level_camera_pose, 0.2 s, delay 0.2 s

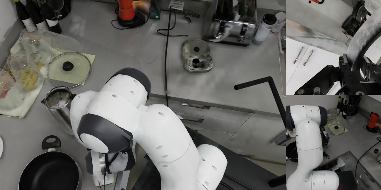R -221 952 487, -22 -10 97, -84 52 -14, 25. Camera 1142, 0 87 49, 100 0 0
R445738372478490597416552486025

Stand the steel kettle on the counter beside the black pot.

R452745370481495598410540484000
